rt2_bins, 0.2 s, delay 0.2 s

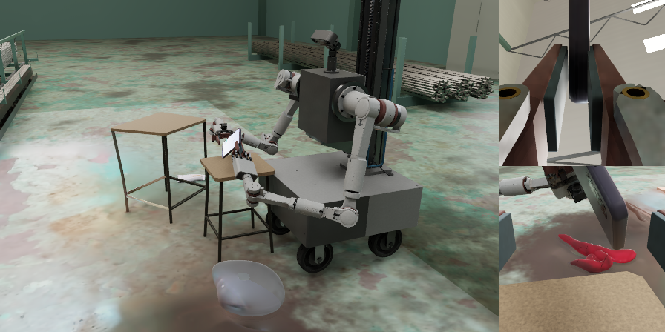R 420 -172 553, 15 99 -8, 99 -15 -1, 68. L 427 8 591, -13 -90 41, 94 2 35, 10. Camera 983 1679 1142, -32 -88 -34, -94 34 0

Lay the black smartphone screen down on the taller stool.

0 129 127 128 130 127 130 33 128 128 130 125 136 125 255
